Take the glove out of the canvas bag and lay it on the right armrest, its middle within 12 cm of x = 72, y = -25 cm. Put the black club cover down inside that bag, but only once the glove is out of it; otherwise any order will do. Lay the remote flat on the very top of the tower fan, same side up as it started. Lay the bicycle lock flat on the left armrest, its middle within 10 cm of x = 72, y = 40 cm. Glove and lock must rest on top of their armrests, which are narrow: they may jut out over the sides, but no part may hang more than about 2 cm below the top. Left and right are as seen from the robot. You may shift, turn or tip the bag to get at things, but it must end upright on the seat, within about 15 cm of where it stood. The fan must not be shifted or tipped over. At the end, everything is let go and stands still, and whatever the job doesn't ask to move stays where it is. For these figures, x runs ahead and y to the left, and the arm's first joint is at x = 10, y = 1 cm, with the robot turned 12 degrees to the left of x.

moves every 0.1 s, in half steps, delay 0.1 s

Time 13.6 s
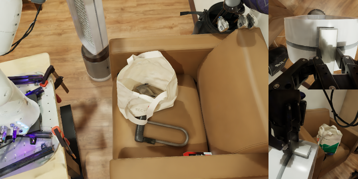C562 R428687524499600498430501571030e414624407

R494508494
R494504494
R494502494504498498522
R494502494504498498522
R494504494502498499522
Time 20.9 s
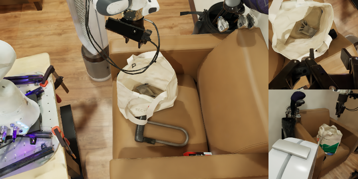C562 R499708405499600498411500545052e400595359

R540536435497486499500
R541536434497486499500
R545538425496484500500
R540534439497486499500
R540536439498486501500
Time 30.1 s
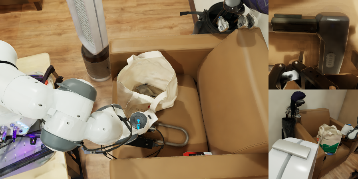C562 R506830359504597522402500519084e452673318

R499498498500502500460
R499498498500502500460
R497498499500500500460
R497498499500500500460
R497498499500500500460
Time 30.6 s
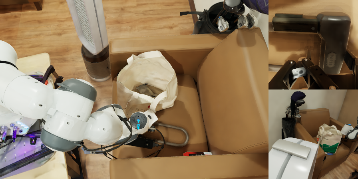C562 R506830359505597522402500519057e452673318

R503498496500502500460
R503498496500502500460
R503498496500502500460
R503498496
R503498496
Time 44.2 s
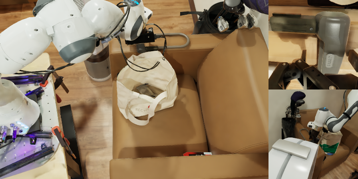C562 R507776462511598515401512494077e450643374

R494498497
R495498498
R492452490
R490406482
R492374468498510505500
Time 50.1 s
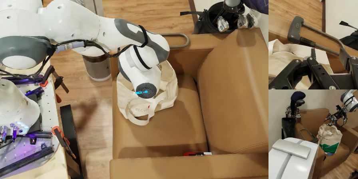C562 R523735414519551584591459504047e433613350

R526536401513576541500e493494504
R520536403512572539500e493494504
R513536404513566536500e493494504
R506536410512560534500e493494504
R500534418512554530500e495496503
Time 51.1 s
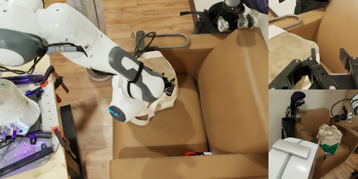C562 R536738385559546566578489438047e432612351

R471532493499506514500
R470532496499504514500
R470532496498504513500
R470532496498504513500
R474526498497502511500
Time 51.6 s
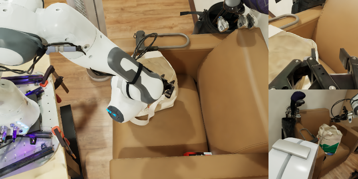C562 R535740384559548565577491436047e432611351

R482518501498502508500
R492508502
hold
hold
hold
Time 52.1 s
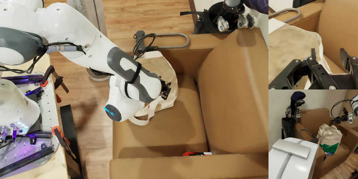C562 R532742384558551564576493436047e432612352

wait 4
R509518509
R520534519502498499500
R526552527
R538566532499496498500
R542572532
R544570531
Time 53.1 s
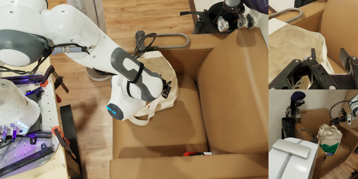C562 R534747388557551565577495437047e435615352

R541564525
R538556520
R535546515
R532540512
R528536510
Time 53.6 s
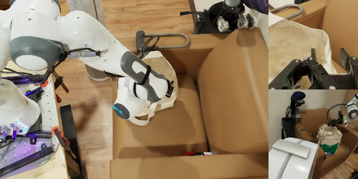C562 R538753392556550566578495437047e441621353

R524530507
R523532508
R523532508
R521532509
R520530507497498495490
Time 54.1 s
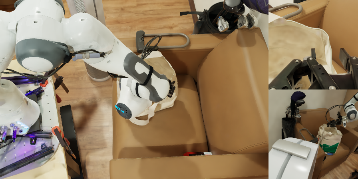C562 R539756393556550565578495437047e443623354

R518526504497498495490
R517522502497498495493
R515520503
R514518501
R513518502
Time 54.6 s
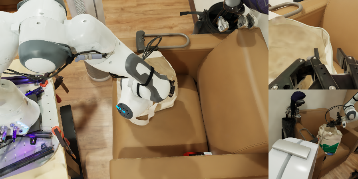C562 R540757394556550566578494438037e444625354

R513516502
R508512502
R505506502
hold
R502496499500500500462
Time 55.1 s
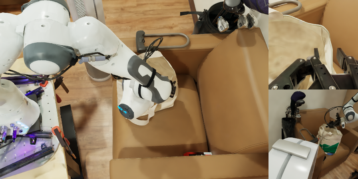C562 R541759394557550565578493438037e445627354

R499496498500500500462
R499496498500500500466
R497496499501500502476
R497496499501500502486
R496496500501500502491
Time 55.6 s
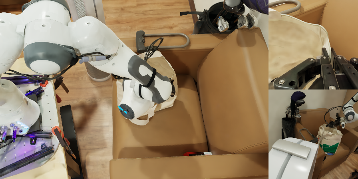C562 R542760394557550565578492438009e445627355

R496496502501500502491
R496496502501500502491
R496496502
R496496502
R496496502
R496496502
R496496500
R496496500
R497496499
R497496499
R497496499
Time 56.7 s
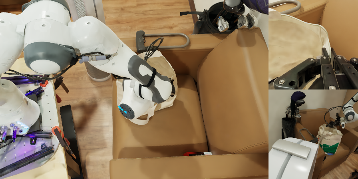C562 R542759394557550565578493438009e445627355

R497496499
R497496499
hold
hold
hold
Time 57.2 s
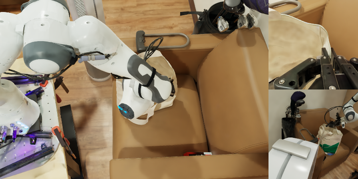C562 R541759394557550565578493438009e445626355

hold
R499462498
R497424499
R492406498492498490491
R484400495484498484491
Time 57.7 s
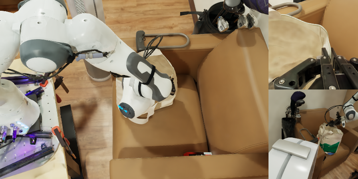C562 R541754394556550566578493438009e443624355

R475420496474494473491
R469438497467492465491
R468456495464492460491
R468464492464492458491
R471470489461492458491
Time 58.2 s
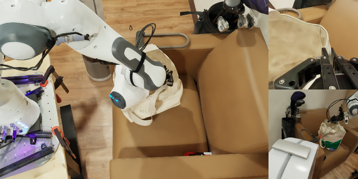C562 R537740394562550561578468446009e432612357

R474472487460492456491
R478474489462492455491
R480476493463490454491
R484480495464486451491
R486482496466484450491
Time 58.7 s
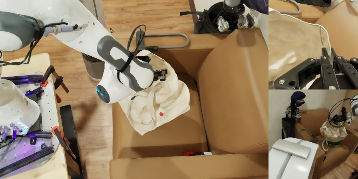C562 R532737393569546555570440462009e427608359

R490486494467484448491
R492488493467484448491
R493492495467486448491
R494492494465486449491
R497494495465486449491
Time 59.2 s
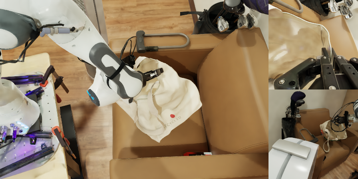C562 R527736394574537557554418482009e426607359

R501496493464486447491
R504500491466488446491
R506504490467490443491
R508510486468490442491
R510512485468490442491
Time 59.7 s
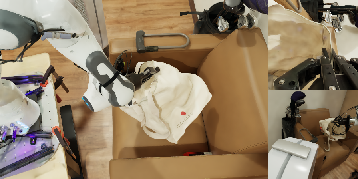C562 R524735394576526559533405499009e428609359

R511514483468490442491
R512516484468490442491
R508518486467488440491
R507522487466486441491
R499540489467490440491
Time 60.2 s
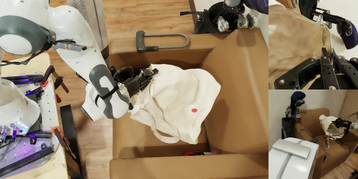C562 R522736393577510563500401516009e436616359

R496556489470496437491
R490578490472500436491
R485596490473502435491
R484608484474504439491
R487612475476506445491
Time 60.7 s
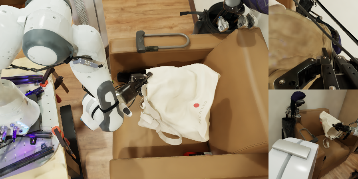C562 R516746393575495566470408527009e447631360

R495588475480506456491
R498584471482508459491
R495582471484508459491
R499568473484508463491
R491576471483510461491
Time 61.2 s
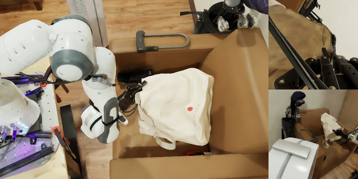C562 R512761391575486565456416532009e456652360

R485580469484510459491
R492562473485510465491
R487564473485512465491
R486558474485514465491
R489546476485514465491
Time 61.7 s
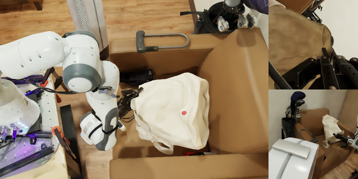C562 R508771389574480564448423537009e459667359

R488544479485516465491
R488540479486516467491
R491536480486516467491
R494532481486516471491
R496528480486516471491
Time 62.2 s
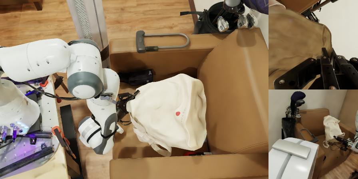C562 R504776388573476564442429540009e459676359

R497526481487516473491
R495524482486516471491
R493524483488516470491
R493522483487516473491
R498520483488514474491
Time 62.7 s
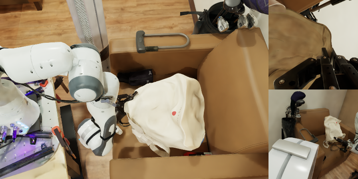C562 R502779388572472563437435543009e458682359

R500516484490514478491
R505512484491514480491
R505510484490514482491
R505510484490514482491
R505510484490514482491
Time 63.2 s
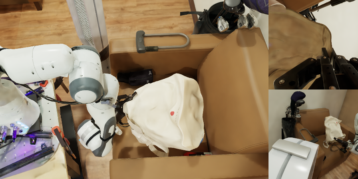C562 R502779388572471563436437544009e458685359

R502510487491512484491
R500510491493508488491
R500506496496506493491
hold
R504498498
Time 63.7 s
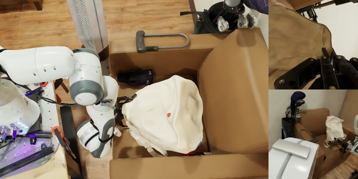C562 R501781386573468560434443549009e458688359

R504496498
R504496498
R501496497
hold
hold
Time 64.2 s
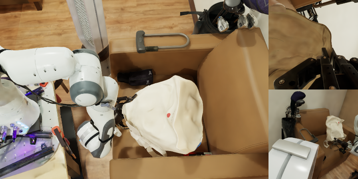C562 R502781386573467560434444550009e458688359

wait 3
R516494500
R530490502
R546486500
R557486501
R566480505
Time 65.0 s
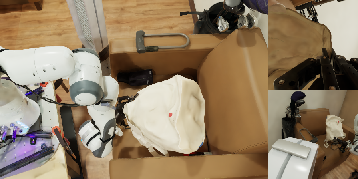C562 R505779386573466560434444549009e458686358

R572474506
R568458511499500507491
R563442516501500511491
R553418521504500516491
R544398526504500520491e496360497
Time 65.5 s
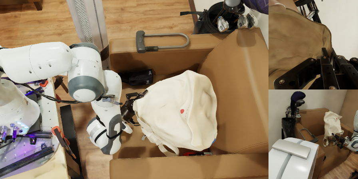C562 R517769388572466560434442548009e459675358

R534384529504502523491e486338496
R529376528505502525491
R518390520509502534491
R509408513514502542491
R503428505518504549491
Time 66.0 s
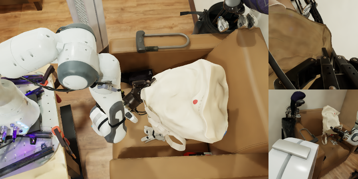C562 R524750393576472558442431543009e456652357

R498440501520506553491
R496444497521506555491e435364474
R495444498524506555491e427368471
R498444496524506555491
R502446495523508554491
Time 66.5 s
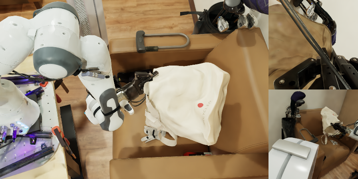C562 R525741394583488554465413534009e448632355

R505450497523506554491
R509452500524506553491
R515458503526506552491
R519464501528508551491
R524470503530510550491e443448492
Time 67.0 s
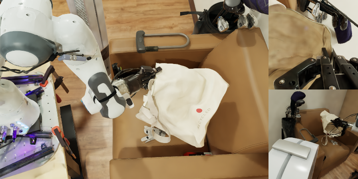C562 R528733394585507552495402521009e436615353

R529476502530512550491e452460492
R538480502531512549491
R547484502530512547491
R551488506531512549491
R556492510531510549491
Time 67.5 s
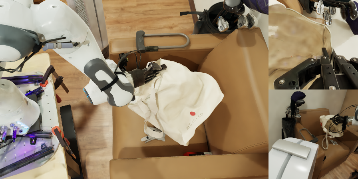C562 R532730394584522550524403502009e428608352

R557496512531510549491
R557500512533508548491
R556506510531508549491
R556512510532508551491
R558522509532510551491
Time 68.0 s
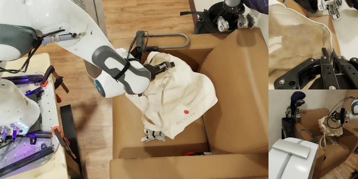C562 R541727396578536551552417481009e428609352

R560528510534510550491
R565538510536512549491
R568544511536514549491
R568552508536514549491
R567556509536516549491
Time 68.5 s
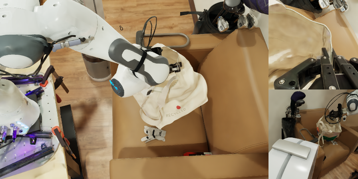C562 R548730397570545556569436465009e433613350

R567560509536516549491
R567562509536518549491
R564564508538518548491
R562564509538518548491
R558574507530516538491
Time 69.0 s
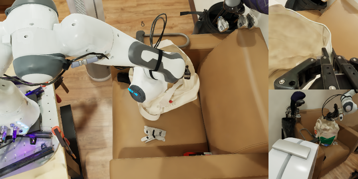C562 R556738398560550562580466450008e442623346

R553580505521514530491
R547576506513512520491
R538570507509510513491
R533562507506508511491
R527552508505506509491
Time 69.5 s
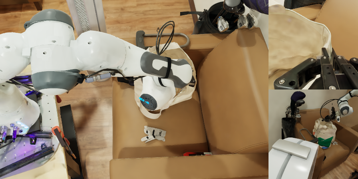C562 R562750398557550565581481444008e449633344

R525544509502506508491
R519540510502504508491
R515542510501504506491
R511546508499504507491
R507548508499502507491
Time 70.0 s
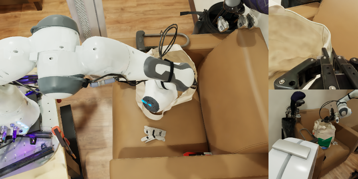C562 R564753398558549565580482443008e451638343

R504552507499502507492
R502550508499502507492
R499548507499502507491
R498546508498502508540
R495544507498502508540
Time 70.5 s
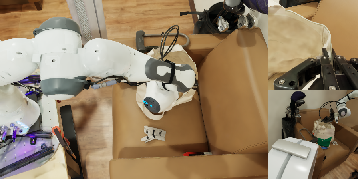C562 R566754398558549565580483442009e452639343

R495542507498502508540
R497538506498502508540
R502528504498502505540
R507516501498502505531
R509506500499502503522
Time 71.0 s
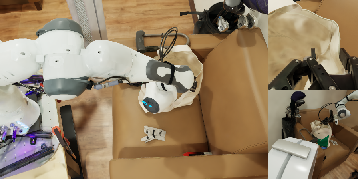C562 R564759399557551565580484442057e453642345

R505500497499502503513
R504498498
hold
hold
hold
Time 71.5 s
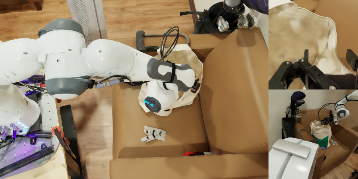C562 R565759399557552564580485441070e453642345

hold
hold
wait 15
R480458479497494499500
R461418458493490499500
R435390449486484499500
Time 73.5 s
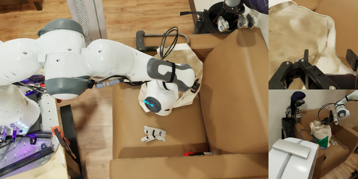C562 R565759398556553564581484443070e452640345

R415374449482478501500
R397390470476470502495
R384412488471464505495
R404444500480472504500
R404458507478472505500
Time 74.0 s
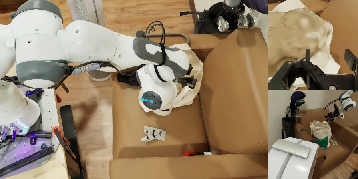C562 R552741391545563563589476461064e441622345

R402464508475468505500
R421470507481474503500
R416466509479472503492
R408464512476468502492
R423470510480474502495
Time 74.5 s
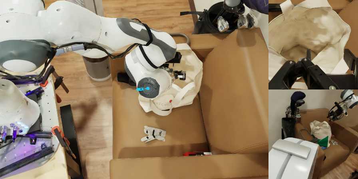C562 R539737393533573559594472481056e433612350

R415472515479472503500
R407474517475470505500
R422480511480476504500
R417484516477472504494
R413488516474468503494
